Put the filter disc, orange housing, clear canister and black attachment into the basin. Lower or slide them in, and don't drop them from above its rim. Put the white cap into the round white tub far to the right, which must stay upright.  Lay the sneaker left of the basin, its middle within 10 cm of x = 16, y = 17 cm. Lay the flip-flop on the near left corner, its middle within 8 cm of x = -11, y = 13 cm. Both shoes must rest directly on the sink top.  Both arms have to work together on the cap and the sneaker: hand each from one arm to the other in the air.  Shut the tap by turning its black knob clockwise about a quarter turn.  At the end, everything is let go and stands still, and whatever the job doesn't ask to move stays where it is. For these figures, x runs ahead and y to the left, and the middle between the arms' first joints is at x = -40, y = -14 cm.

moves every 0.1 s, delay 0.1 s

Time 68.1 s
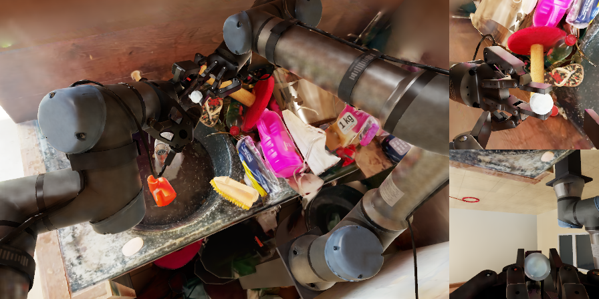C559 R507624352447534422583500444027 L505616350546557568468582453088

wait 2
R503501506502500500490
R512503522507500502490
R527506546514499504490
R545510570521499505490
R566513590527499505490
R589515605532498504490
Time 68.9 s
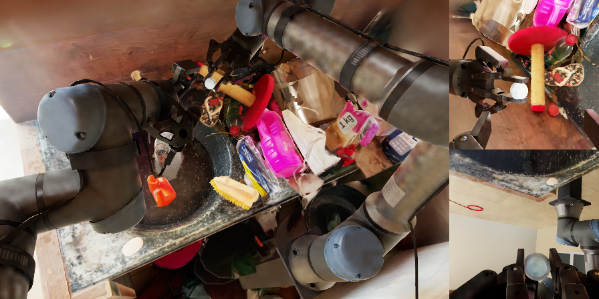C559 R521627373446548431583517446027 L505616350546557568467582453088

R613515615536497501490
R580510575524498499490
R596510575524498496490
R624509579526497493490
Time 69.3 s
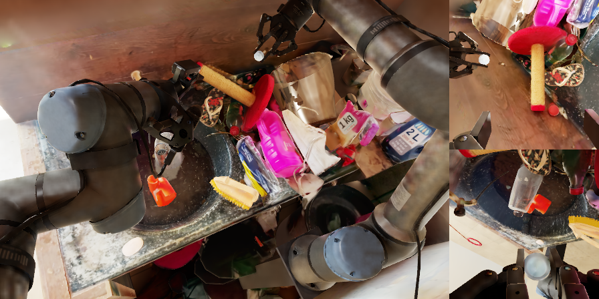C559 R552631404447568449584534458027 L505616350546557568467582453088

R613507572524498494490
R625505561522497490490
R648502556523496486490
R635500550520497487490
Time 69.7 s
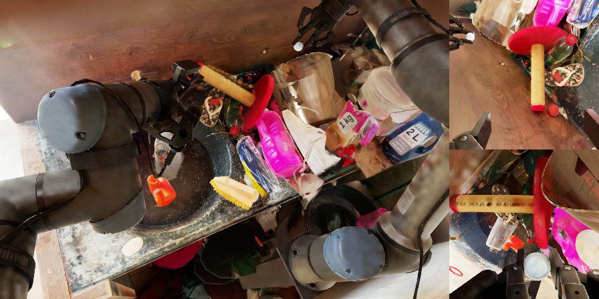C559 R602632432458587474590535473027 L505616350546557568467582453088

R636498533516498486490
R649494522514498483490
R635494519513498485490
R624492504510498485490
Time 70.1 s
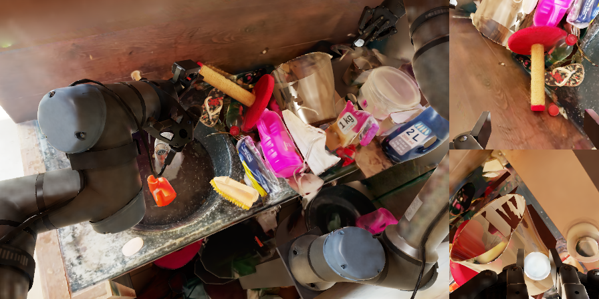C559 R654630442477597491596521481027 L505616350546557568467582453088

R622489494508498484490
R609490494507499486490
R587492490503499488490
R570493488502500491490
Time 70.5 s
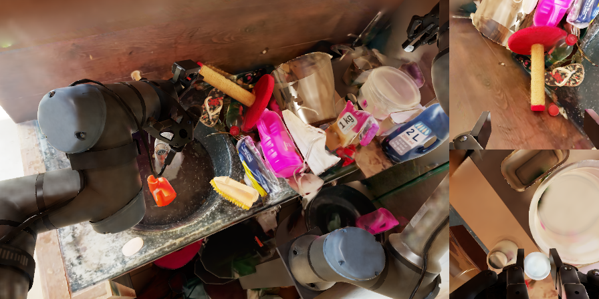C559 R686627440491600498598508484027 L505616350546557568467582453088

R572492487502500491490
R531497493501500496490
R509500499
hold
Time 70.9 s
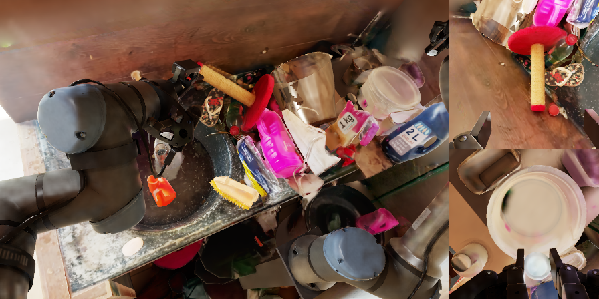C559 R704625437500600500599500484027 L505616350546557568467582453088

hold
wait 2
R502507502
R504528507
R507557513
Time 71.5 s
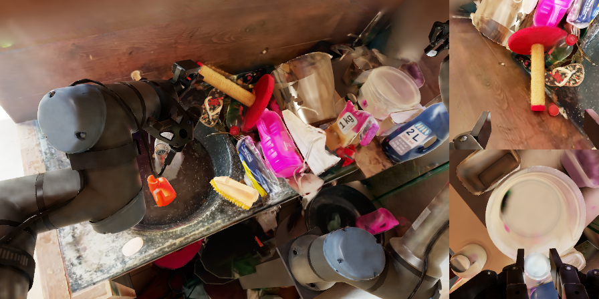C559 R705626438500600500599500484027 L505616350546557568467582453088

R508586515
R508603512
R506612504
R503610497
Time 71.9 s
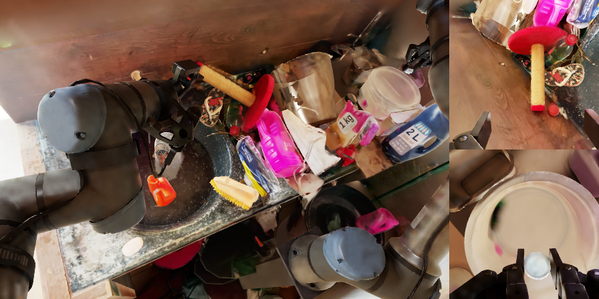C559 R708661442500600500599500484027 L505616350546557568467582453088

R500599490
R498579488
R498551490
R499524495
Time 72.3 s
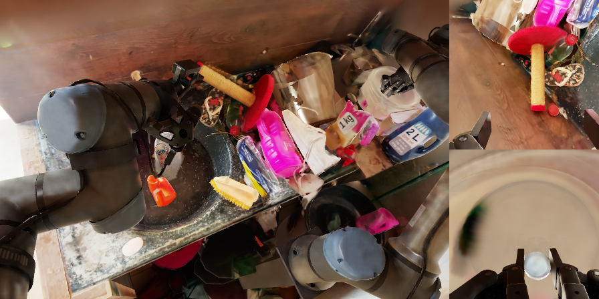C559 R707689439500600500599500484027 L505616350546557568467582453088

R500507498
R500503499
R500502499
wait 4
R500501500500500500518
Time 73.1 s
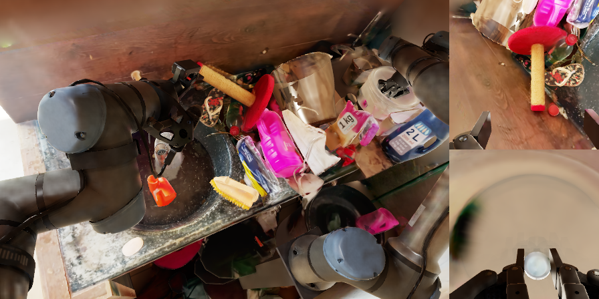C559 R707692438500600500599500484027 L505616350546557568467582453088

R500501500500500500518
R500501500500500500518
R500500500500500500513
hold
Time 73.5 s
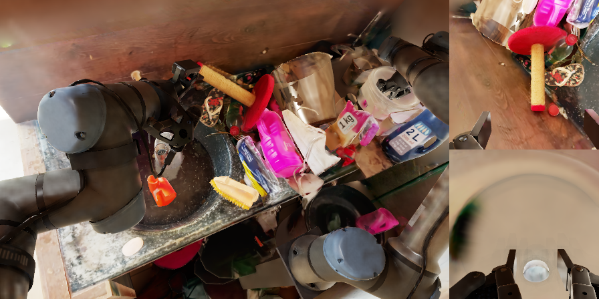C559 R707693438500600500599500484044 L505616350546557568467582453088

hold
hold
hold
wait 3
R500494500500500500526
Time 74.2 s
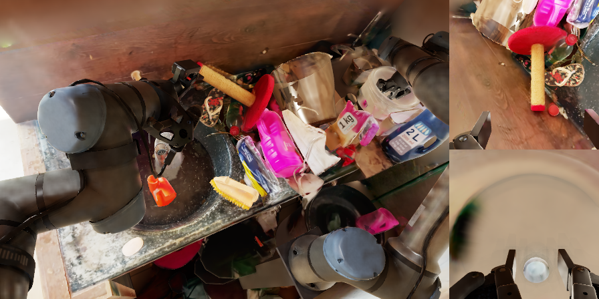C559 R707693438500600500599500484044 L505616350546557568467582453088

R500489500500500500526
R500489500500500500526
R501494501500500500514
R501498501
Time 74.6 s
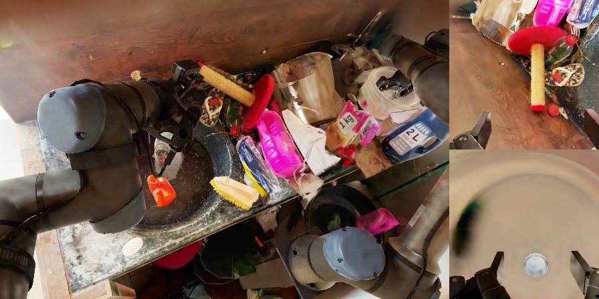C559 R707690438500600500599500484070 L505616350546557568467582453088

R500498501
hold
hold
R501492502
R502472506
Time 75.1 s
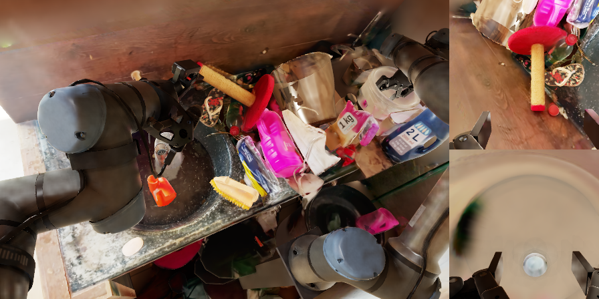C559 R707690438500600500599500484070 L505616350546557568467582453088

R504442511
R504414511
R503397507
R500392500
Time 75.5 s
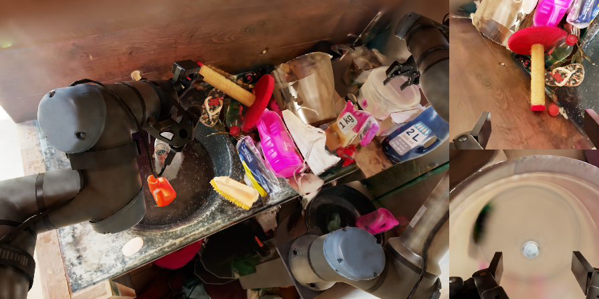C559 R708669441500600499599500484070 L505616350546557568467582453088

R497398494
R495416490
R496444491
R497473495
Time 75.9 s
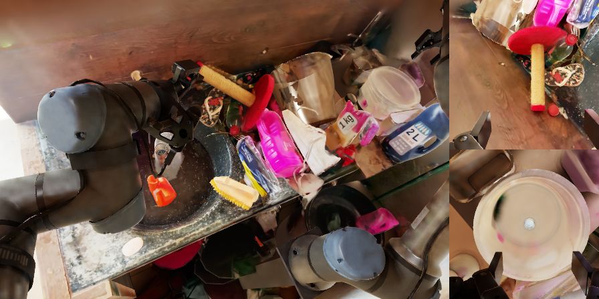C559 R707633439500600499599500484070 L505616350546557568467582453088

R499492499
R499498500
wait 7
L500501500499500499500
L500502503497498498500
L499503507495496496500
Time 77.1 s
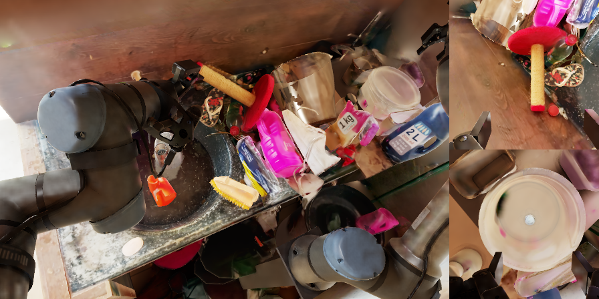C559 R707631439500600500599500484070 L505616350546558568468582452088

L498505513492494495500
L499508516490493493500
L499510520487491491500
L500513523485488490500
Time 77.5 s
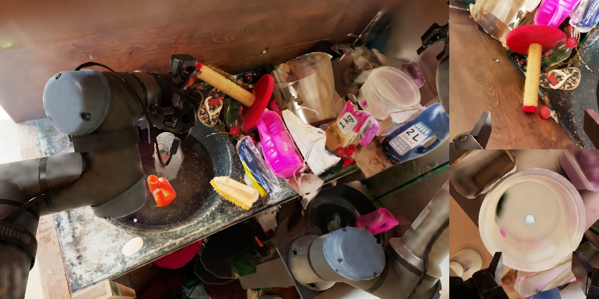C559 R707631439500600500599500484070 L505618354545561565478578442088

L500515526483486489500
L501518528481485489500
L501521529480484488500
L503524531479482489500
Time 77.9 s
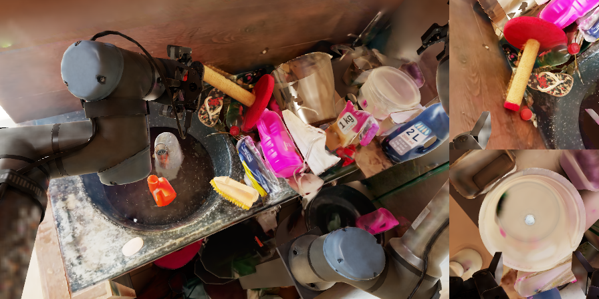C559 R707631439500600500599500484070 L505624363544568559499565424088

L505527531478481489500
L507529532477480490500
L508532531477479490500
L509534531477477491500
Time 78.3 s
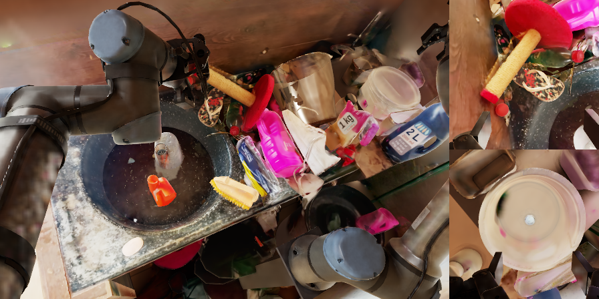C559 R707631439500600500599500484070 L507634375541577549527541413088

L510536530478476492500
L511537529478476494500
L513539526479477495500
L514540524479477496500
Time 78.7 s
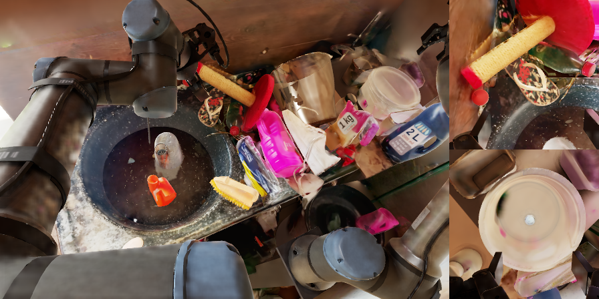C559 R707631439500600500599500484070 L511648387535587535558510419088

L514541522481477497500
L514540520482477498500
L514539517484478499500
L514537515485480500500
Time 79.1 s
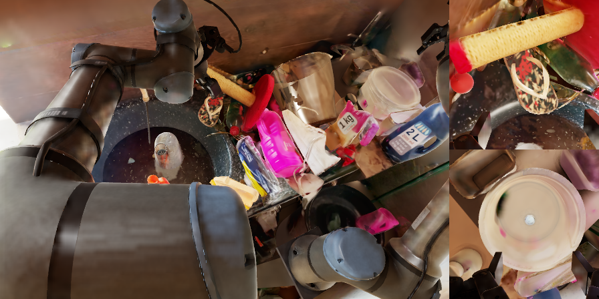C559 R707631439500600500599500484070 L516662394530592524579491439088

L514535513486481501500
L513532511488483502500
L511529509490485502500
L509525507492487502500
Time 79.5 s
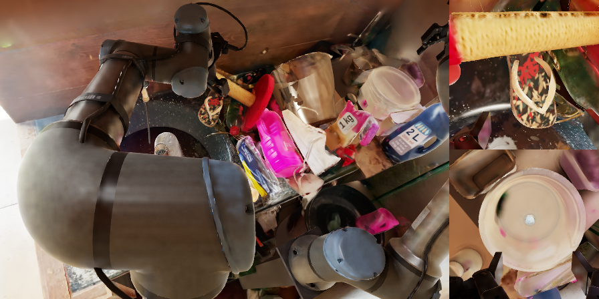C559 R707631439500600500599500484070 L521674398524596515590484460088

L507520505493490501500
L506515503495492501500
L504509502497496501500
L502504501
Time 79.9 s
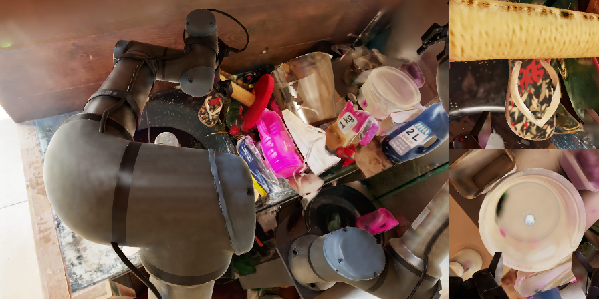C559 R707631439500600500599500484070 L523679399521597511594483470088

hold
hold
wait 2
L501506501501500501500
L502512502
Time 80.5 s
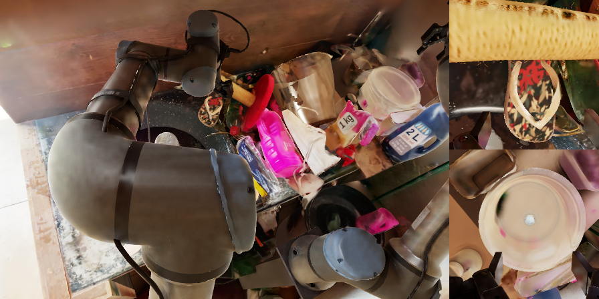C559 R707631439500600500599500484070 L523680400520597511594484471088

L503516502501499502500
L503517502
L503516502
L503517502
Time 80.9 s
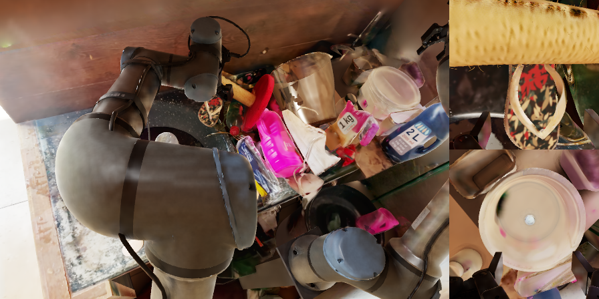C559 R707631439500600500599500484070 L524686401519597512595486472088

L504516501
L504517501
L503516501
L503516501
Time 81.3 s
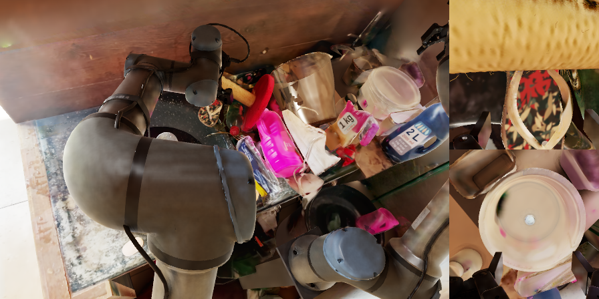C559 R707631439500600500599500484070 L525691402519597512595485472088

L503513501
L503511500
L501505500
hold
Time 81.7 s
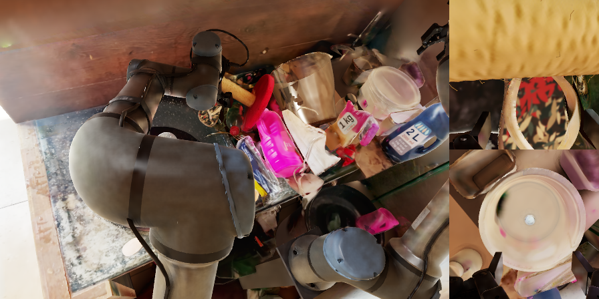C559 R707631439500600500599500484070 L526695402519597512595485472088

hold
hold
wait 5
L500500500500500500488
L500500500500500500488
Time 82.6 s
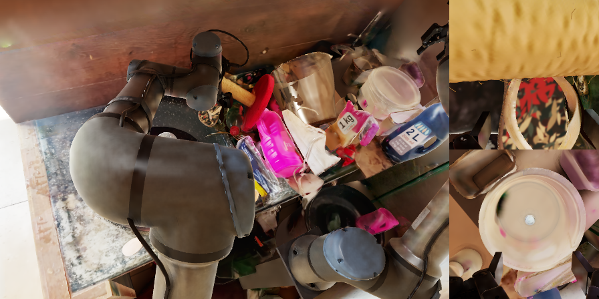C559 R707631439500600500599500484070 L526695402519598512595485472088

L500500500500500500480
L500500500500500500491
L500500500500500500484
L500500500500500500486
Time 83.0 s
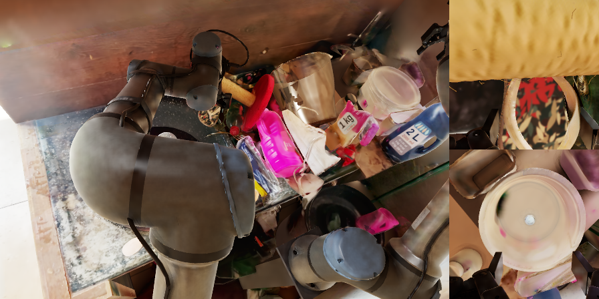C559 R707631439500600500599500484070 L526695402518598512595486472074

L500499500500501500473
L500498500500501500473
L500496499500500500460
L499494500500500500460
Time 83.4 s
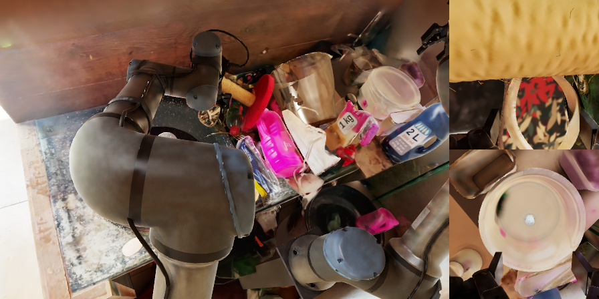C559 R707631439500600500599500484070 L526695402518598512595486471074

L497490497501500500460
L495488495
L493487492
L493489492
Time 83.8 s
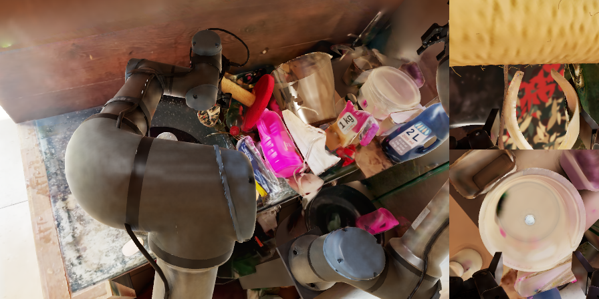C559 R707631439500600500599500484070 L525692400518598512595486471073

L493490490
L494490490
L494491489
L494491489
